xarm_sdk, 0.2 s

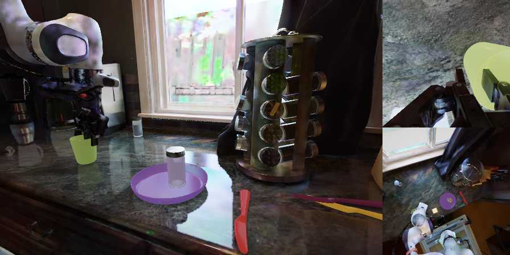R 381 149 78, 1 13 -99, 3 99 13, 23. Camera -36 -393 252, 88 41 -23, 42 -91 -3
arm.set_servo_cartesian([380.6, 148.9, 78.0, 172.8, 0.2, 178.2])
arm.set_gripper_position(237)

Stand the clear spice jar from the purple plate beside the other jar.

arm.set_servo_cartesian([380.3, 148.1, 88.3, 172.8, 0.2, 178.1])
arm.set_gripper_position(646)
